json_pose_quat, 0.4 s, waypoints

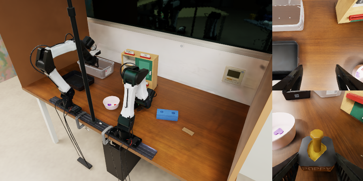R 286 -89 44, 26 87 -41, 96 -29 0, 60. L 290 248 232, 50 1 -87, 0 -100 -1, 56. Camera -598 -742 901, 67 47 -57, 57 -82 -1
{"right": {"position": [0.286, -0.089, 0.044], "rotation": [0.325, -0.674, -0.502, -0.435], "gripper": 0.060}, "left": {"position": [0.290, 0.248, 0.232], "rotation": [0.005, -0.966, -0.001, -0.257], "gripper": 0.056}}

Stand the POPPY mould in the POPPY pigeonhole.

{"right": {"position": [0.327, -0.060, 0.087], "rotation": [0.195, -0.714, -0.486, -0.465], "gripper": 0.019}, "left": {"rotation": [0.005, -0.967, -0.001, -0.256], "gripper": 0.057}}
